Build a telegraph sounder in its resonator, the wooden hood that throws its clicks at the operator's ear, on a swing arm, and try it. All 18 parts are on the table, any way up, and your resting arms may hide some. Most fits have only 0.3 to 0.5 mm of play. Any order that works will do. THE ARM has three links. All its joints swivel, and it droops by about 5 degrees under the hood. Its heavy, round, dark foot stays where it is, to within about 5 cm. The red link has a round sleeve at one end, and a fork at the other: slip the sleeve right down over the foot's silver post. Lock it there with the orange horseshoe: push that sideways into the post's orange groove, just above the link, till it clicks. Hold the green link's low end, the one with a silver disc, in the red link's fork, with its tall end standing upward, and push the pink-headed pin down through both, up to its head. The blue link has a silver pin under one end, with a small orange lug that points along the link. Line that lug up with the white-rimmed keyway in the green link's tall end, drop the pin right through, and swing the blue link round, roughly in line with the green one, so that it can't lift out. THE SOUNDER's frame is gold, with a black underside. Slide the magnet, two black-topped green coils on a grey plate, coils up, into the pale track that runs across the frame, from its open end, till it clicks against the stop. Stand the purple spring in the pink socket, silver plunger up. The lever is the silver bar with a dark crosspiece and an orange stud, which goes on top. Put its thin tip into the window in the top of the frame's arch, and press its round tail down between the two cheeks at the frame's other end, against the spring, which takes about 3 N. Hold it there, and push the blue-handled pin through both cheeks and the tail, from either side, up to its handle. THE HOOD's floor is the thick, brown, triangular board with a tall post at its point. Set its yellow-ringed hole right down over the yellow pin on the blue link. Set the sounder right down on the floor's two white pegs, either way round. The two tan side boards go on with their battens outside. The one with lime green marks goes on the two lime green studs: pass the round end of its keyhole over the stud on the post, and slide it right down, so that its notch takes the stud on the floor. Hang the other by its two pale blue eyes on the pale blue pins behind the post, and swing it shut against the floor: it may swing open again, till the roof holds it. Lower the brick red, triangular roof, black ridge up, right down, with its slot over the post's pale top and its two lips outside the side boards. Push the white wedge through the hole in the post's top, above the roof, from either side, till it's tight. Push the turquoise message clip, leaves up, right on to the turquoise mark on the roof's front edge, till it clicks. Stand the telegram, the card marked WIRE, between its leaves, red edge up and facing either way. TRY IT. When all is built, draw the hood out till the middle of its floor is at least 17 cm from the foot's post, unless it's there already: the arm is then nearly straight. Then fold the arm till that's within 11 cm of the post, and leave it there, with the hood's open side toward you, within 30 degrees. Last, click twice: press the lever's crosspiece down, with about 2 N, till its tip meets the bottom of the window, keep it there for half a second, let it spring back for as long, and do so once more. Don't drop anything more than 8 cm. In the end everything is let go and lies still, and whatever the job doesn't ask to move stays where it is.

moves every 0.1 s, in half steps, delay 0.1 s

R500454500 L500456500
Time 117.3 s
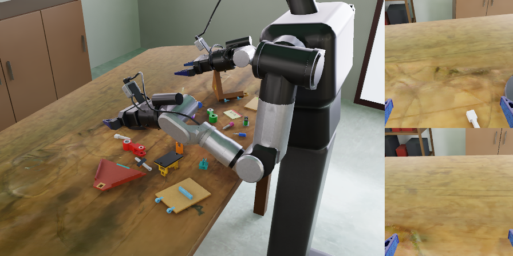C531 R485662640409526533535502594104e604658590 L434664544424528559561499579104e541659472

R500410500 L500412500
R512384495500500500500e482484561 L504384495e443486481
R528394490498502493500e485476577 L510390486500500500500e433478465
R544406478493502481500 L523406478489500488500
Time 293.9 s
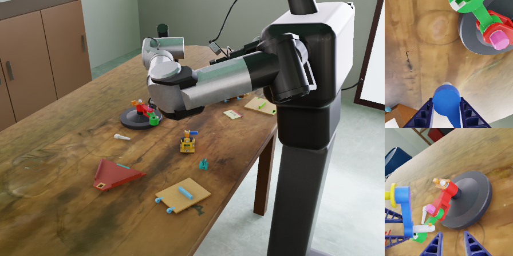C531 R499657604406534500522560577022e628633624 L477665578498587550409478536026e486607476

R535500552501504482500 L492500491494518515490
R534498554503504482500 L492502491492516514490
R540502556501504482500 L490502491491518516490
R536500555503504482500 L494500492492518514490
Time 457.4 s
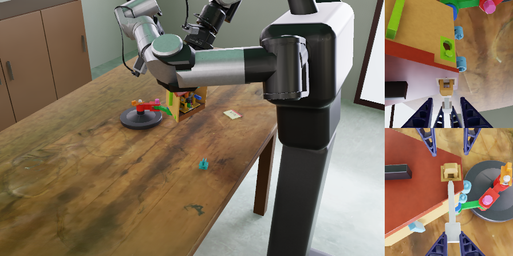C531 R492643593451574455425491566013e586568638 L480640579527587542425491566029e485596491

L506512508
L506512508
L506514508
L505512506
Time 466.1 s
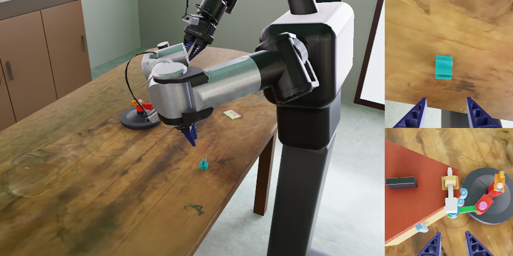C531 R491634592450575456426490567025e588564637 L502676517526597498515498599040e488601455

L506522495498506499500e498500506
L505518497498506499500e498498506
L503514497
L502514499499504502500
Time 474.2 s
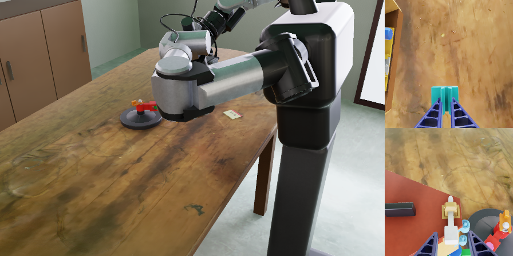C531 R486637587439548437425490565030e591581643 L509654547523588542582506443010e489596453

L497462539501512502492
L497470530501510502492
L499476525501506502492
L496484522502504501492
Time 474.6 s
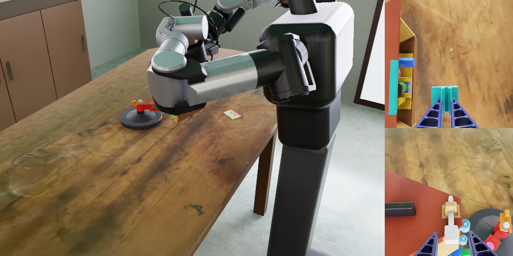C531 R486637587439548437425490565030e591581643 L509648553525588541578508438010e486596462

L492492519
L492496514
L494496513500502500492
L494494515
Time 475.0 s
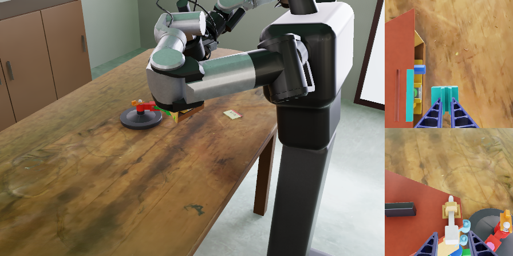C531 R486637587439548437425491565030e591581643 L507647556525587542577508437010e485596465

L494494515499504502492
L494496513
L498498508
hold
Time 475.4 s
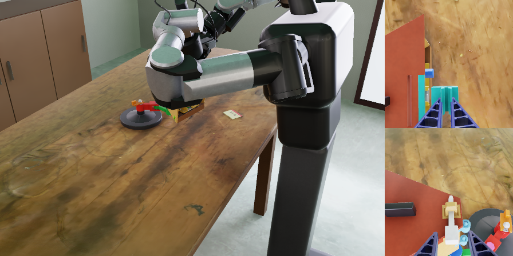C531 R486637587439548437425490565030e591581642 L506646558526588541576508436010e485596468

hold
hold
R489508488
R480512477501498498500
R483512478
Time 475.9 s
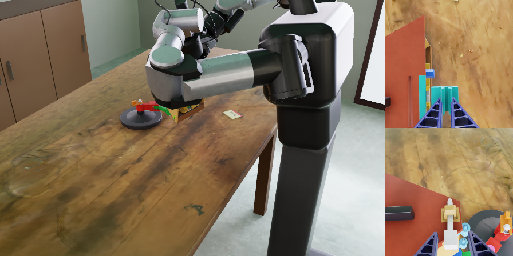C531 R484639584440548436424491565030e589581642 L506646559525588541576508436010e485596468

R485508487502500499500
R488510490501500496500
R491508489
R492508491
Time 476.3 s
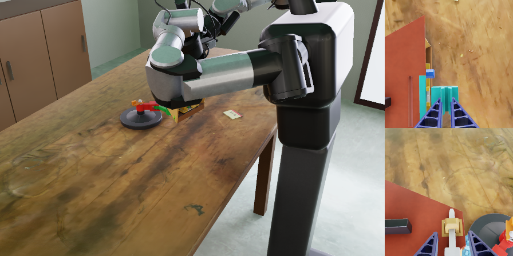C531 R482640582441549436424493565030e584582641 L506646559525588541576508435010e485596468

R492508491
R492508493
R492508491
R493506494
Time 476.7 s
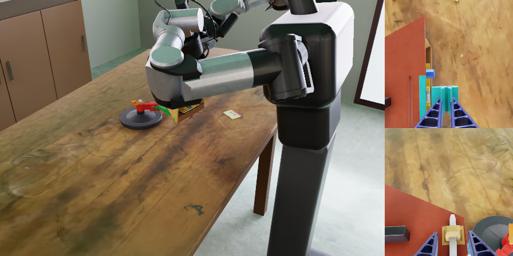C531 R480642580441550436424493565030e582583640 L506646559525588541576508435010e485596468

R499504498
hold
R499502502502500501470
R500502500502500501470
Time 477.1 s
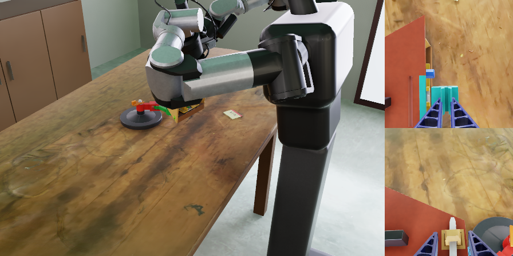C531 R479642580441550437424492565017e581583640 L506646559525588541576508435010e485596468

R502500501502498501484
R502500501500498500487
R500500500500500500487
R500500500500500500487
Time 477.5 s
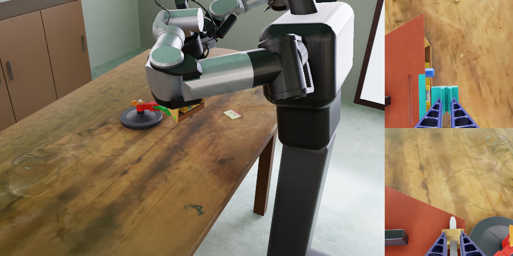C531 R479642580441550436424492564014e581583640 L506646559525588541576508435010e485596468

hold
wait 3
L501496498502500499491
L503494497
L498494501
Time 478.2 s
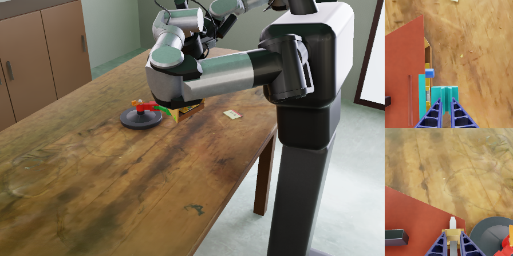C531 R479642580441550436424492564014e581583640 L506645558526587542576509435010e485596468

L493496508
L491498508
L492500506
L491500508
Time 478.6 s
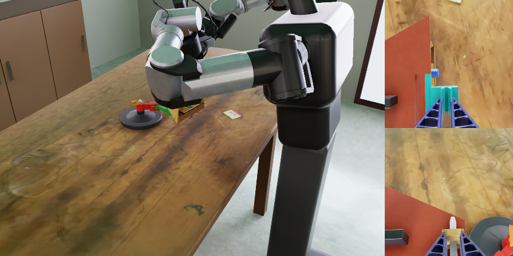C531 R479642580441550436424492564014e581583640 L505645560526587542576508435010e485596469

L491498508
L489498507
L486498511
L486498511
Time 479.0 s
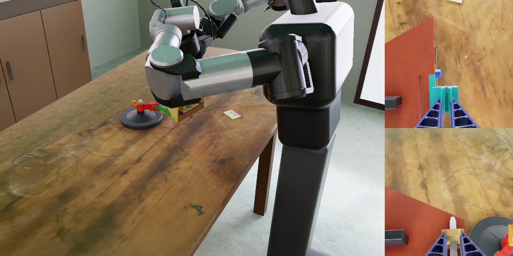C531 R479642580441550437424492565014e581583640 L504645561527587541575507435010e484596470

R501500496 L485498510
R504500493 L481496513
R505500491 L482496511
R507502490 L500500500500500500492
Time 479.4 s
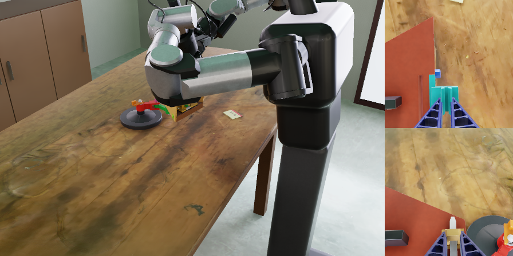C531 R478642581440550438425491565014e582583640 L503645562528587540575507434010e484596472

R508502488 L500500500
R508502488
R505502489 L496500501
R505502489 L496500501
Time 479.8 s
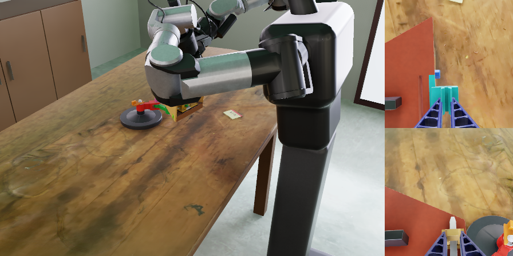C531 R479642581440550437425491565014e582583640 L503645562528587540575507434010e484596472

R505502489 L493498504
R507502490 L489498507
R507502490 L486498511
R505502489 L484498512
R506502487 L481496513
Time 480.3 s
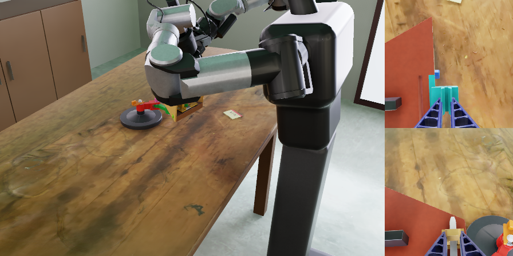C531 R478642582440550438425490565014e582583640 L503645562529587539574505433010e484596473

R508502486 L481496513
R509502484 L479496515
R511502484 L478496517
R507502490 L489498509
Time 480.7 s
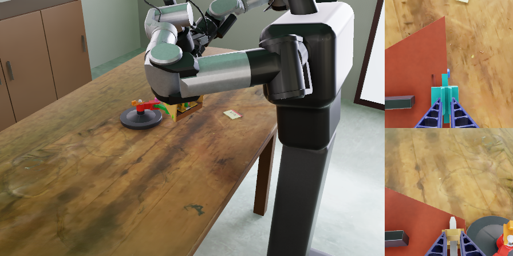C531 R479642581440550437424491565014e582583640 L500645564528587540575506434010e484596474

R504502493 L489498509
R504502493 L486496511
R507502492 L485496510
R507502490 L485496510
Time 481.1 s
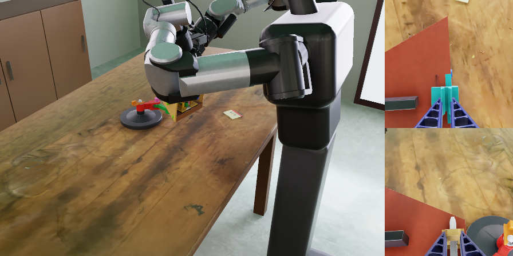C531 R478642581440550437425491565014e581583640 L500645565529587539574505433010e484596476

R507502490 L484496512504496501492
R508502488 L484496512503494503492
R508502488 L485496510503496503492
R508502488 L485496510503496503492
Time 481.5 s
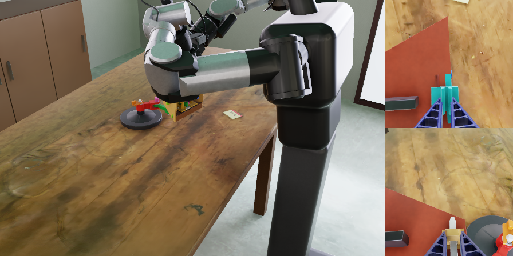C531 R478642582440550438425491565014e582583640 L500645565529587539575505434010e484596476

R508502486 L485496510503496503492
R508502486 L485496508503496503492
R508502486 L485496508503496503492
R508502486 L485496508503496503492
R508502486 L485496508503496503492
R504502493500498500490 L490496505503496503492
R500500500 L494496500503496503492
R500500500500500500514 L494498500503498503514
R501500498500500500512 L493498502503498503513
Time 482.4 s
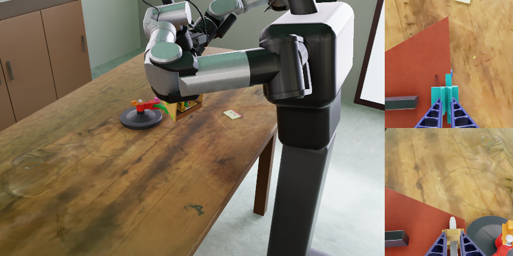C531 R478642581440550437425491565016e581583640 L499644565528587540575506434012e484596476

R500500500500500500509 L495498503502498501510
R496500505
R496500505
R496498505
R497500503
R515488513 L490476491
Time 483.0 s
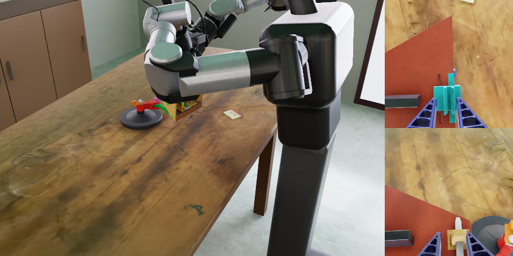C531 R479642581440550437425491565025e583583640 L499644566527587541576507435022e484595475

R531478522499498498500 L480454482
R536474534 L477444479
R532476539 L483444474
R544500536506502493506 L490466485
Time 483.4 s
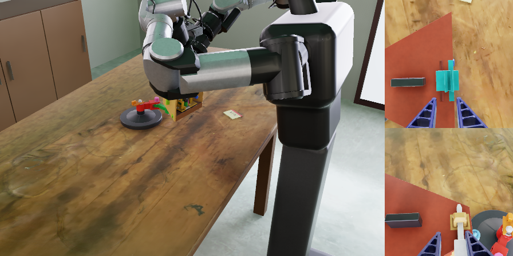C531 R485637587441550436424492564025e589580642 L496634561528587541576506435022e484592473

R558522528511504484506 L495490496
R550522515508502486500
R547524512510502482508
R554536514513504477508
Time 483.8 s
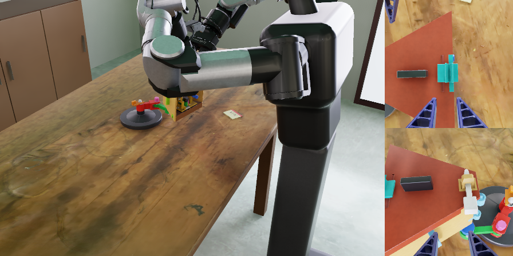C531 R495642592446561442425497566034e595576642 L495633560527587541576507435022e484590472

R548532512514504481500
R549534510515506479508
R556536515515506477508
R551532511514504481500
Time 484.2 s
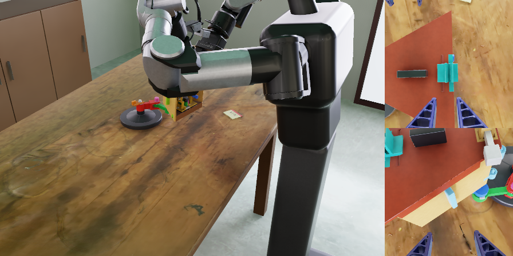C531 R506650595454574451428501569045e596571641 L495633560527587541576507435022e484590472

R550532513514506481508
R557536513515506477508
R548532512514506481500
R548532512514506481508
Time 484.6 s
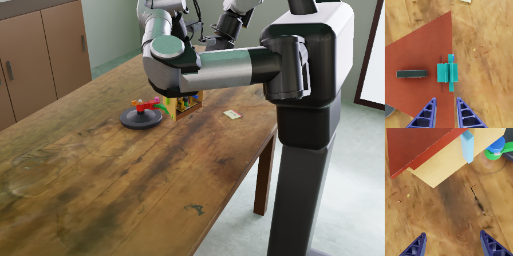C531 R516656598463585462432504573053e597568641 L495633560527587541576507435022e484590472

R557538513517506478507e499508502
R549532510514504481500e499514504
R548532506513506483509
R555540512518508480508
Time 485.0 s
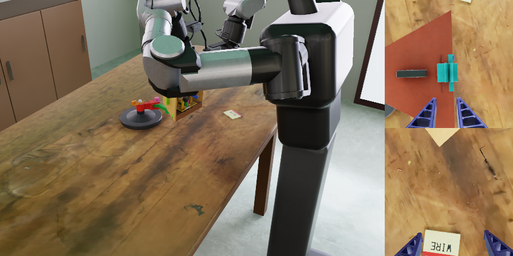C531 R526664601474593474437504577063e596569641 L495633560527587541576507435022e484590472

R550536509514506481500
R543540509514506481508
R543546511518508480508e470528504
R539542508516506482505e472534504
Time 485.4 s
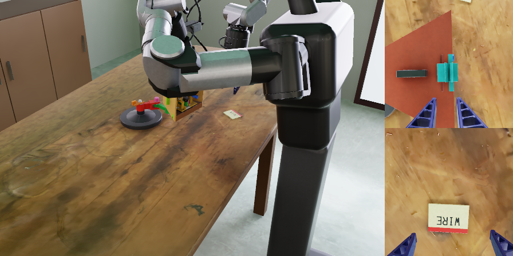C531 R536673604487598487442503581074e592570640 L495633560527587541576507435022e484590472

R521522500507502492500
R508522500506502493508
R506528502509504492508
R508530502509504492500
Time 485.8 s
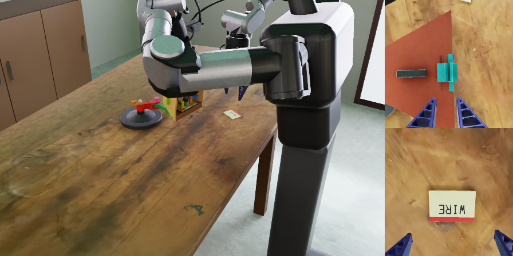C531 R539678604493599493444502583082e586575640 L495633560527587541576507435022e484590472

R505524504506504493500
R503520503504504493500e484526499
R503516503506502493500e487528500
R502514501505502497500
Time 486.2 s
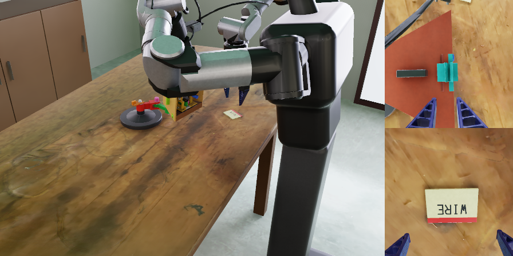C531 R540682604497600498446501584082e581578639 L495633560527587541576507435022e484590472

R502514501503502497500
R504516501504502495500
R504510501
R501504502
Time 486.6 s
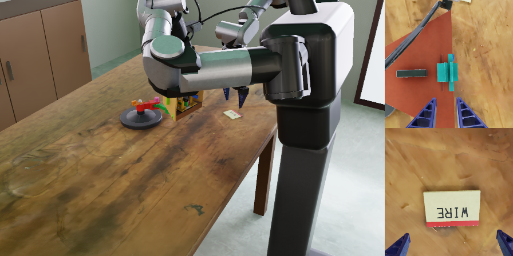C531 R540685604499600500446500584082e579581639 L495633560527587541576507435022e484590472

hold
hold
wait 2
R504520501
R504536501
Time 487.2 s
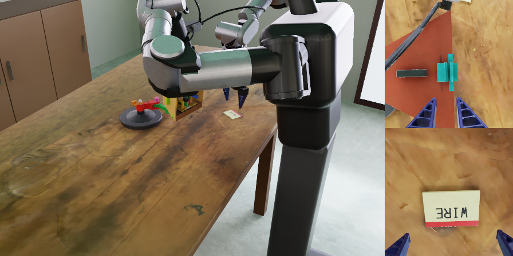C531 R540686604499600500446499584082e578582639 L495633560527587541576507435022e484590472

R502530499
R500524500
R498522499
R502520501e501526502
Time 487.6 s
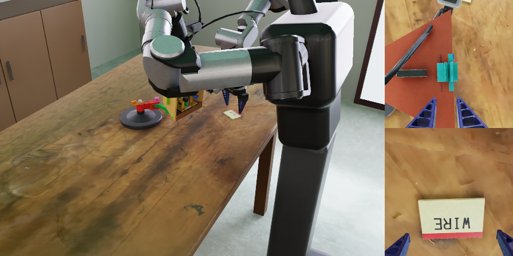C531 R540692604500600500446500584082e577585638 L495633560527587541576507435022e484590472

R500516500e503524503
R499514498
R498514499
R498514499
